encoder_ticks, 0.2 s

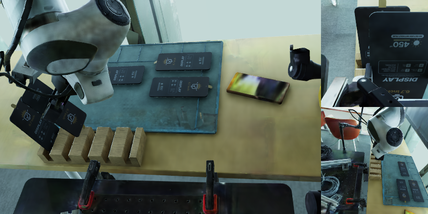R joints -1 17 18 -137 73 143 40, 451 252 149, -1 67 -74, 100 2 1, 72. Camera -4 -198 714, 61 25 -75, 17 -97 -19
2041,2247,2251,485,2877,3676,2506,72

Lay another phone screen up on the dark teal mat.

2066,2205,2219,464,2731,3720,2635,32
